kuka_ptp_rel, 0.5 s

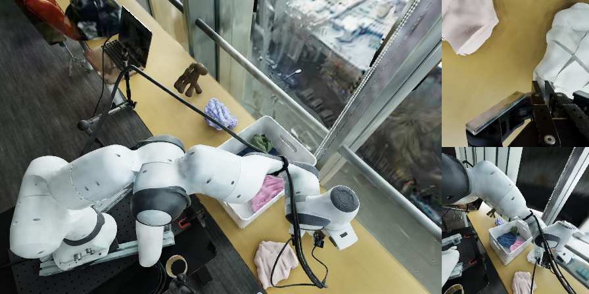R joints -21 59 -15 -67 13 131 14, 678 -409 87, 9 -9 -99, 77 63 1, 9. Camera 282 -406 1033, 26 44 -86, 86 -51 0

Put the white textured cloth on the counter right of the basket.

PTP_REL {A1 -1.34, A2 2.07, A3 0.41, A4 0.94, A5 0.05, A6 0.10, A7 -1.10}
GRIP(32.3)
